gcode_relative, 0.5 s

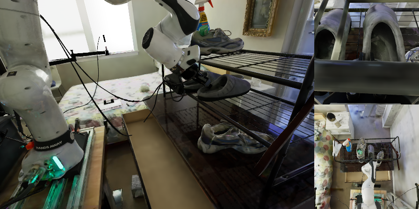R 649 22 202, 75 10 -65, 11 -99 -3, 18. Camera 280 -556 444, 20 88 -44, 96 -26 -9

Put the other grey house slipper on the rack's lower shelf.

G91 G1 X6.2 Y0.7 Z-4.3 A0.2 B0.0 C-0.2 S4.9
